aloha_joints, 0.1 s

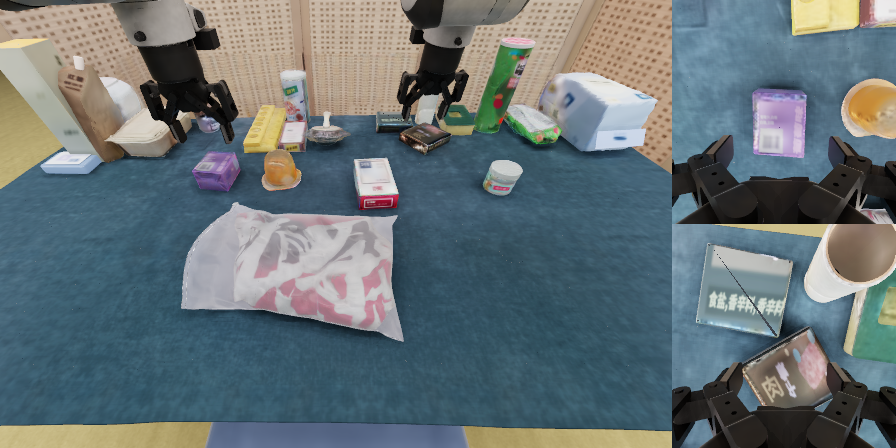R joints -8 45 11 -89 -9 140 -44, 736 -223 61, 13 3 -99, 9 -100 -2, 77. L joints 5 21 -7 -121 3 142 -42, 580 231 96, 0 -1 -100, -10 -99 1, 85. Camera 113 -12 337, 70 0 -71, -1 -100 -2
[0.087, 0.367, -0.120, -2.112, 0.046, 2.477, -0.739, 1.00, -0.135, 0.787, 0.196, -1.550, -0.161, 2.450, -0.765, 0.90]

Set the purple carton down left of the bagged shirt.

[0.074, 0.388, -0.106, -2.092, 0.068, 2.471, -0.762, 1.00, -0.117, 0.790, 0.178, -1.547, -0.148, 2.456, -0.742, 0.90]
